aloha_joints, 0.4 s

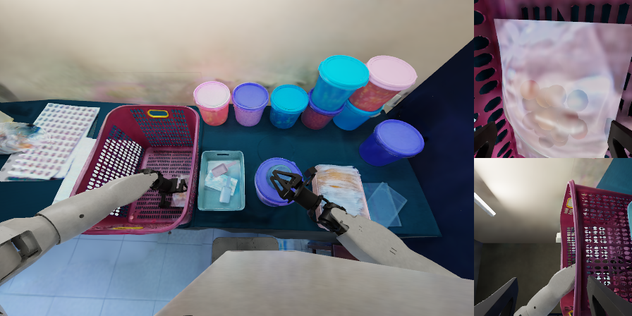R joints 22 -52 29 126 -117 -5 12, 358 -69 352, 64 77 -1, 0 0 -100, 59. L joints 25 63 -71 -82 -82 -42 4, 399 364 30, 0 -36 -93, 0 93 -36, 90. Torso joints -94. Base. Head 0 63. Camera 160 59 893, 44 0 -90, 0 -100 0
[0.434, 1.098, -1.232, -1.438, -1.427, -0.731, 0.067, 1.00, 0.382, -0.901, 0.499, 2.201, -2.037, -0.082, 0.207, 0.66, -0.094, 0.000, 0.000, 0.000, 0.001, 1.103]

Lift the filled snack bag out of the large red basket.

[0.451, 1.091, -1.258, -1.455, -1.394, -0.718, 0.093, 1.00, 0.382, -0.901, 0.499, 2.201, -2.037, -0.082, 0.207, 0.66, -0.094, 0.000, 0.000, 0.000, 0.000, 1.104]
